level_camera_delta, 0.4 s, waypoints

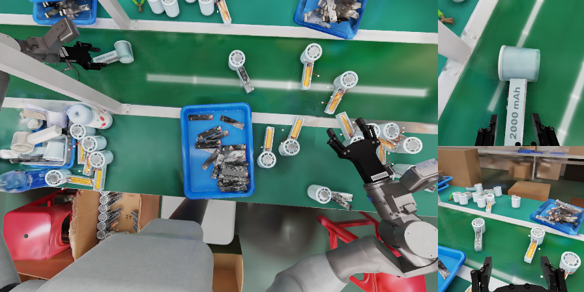R 309 482 61, -31 28 91, 95 0 33, 70. L -458 687 352, 47 82 32, 38 14 -91, 50. Camera 726, -2 100 3, 100 2 0

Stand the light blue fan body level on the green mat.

L509516504499500500499
